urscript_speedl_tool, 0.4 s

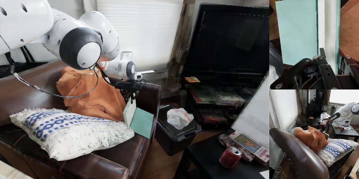R -8 537 752, 8 100 -6, -96 9 28, 24. Camera 861, 2 50 87, 100 -5 0

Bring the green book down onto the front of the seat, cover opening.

speedl(in_tool([-0.010, 0.001, 0.013, 0.00, 0.00, 0.00]), a=5)
rq_move(255)
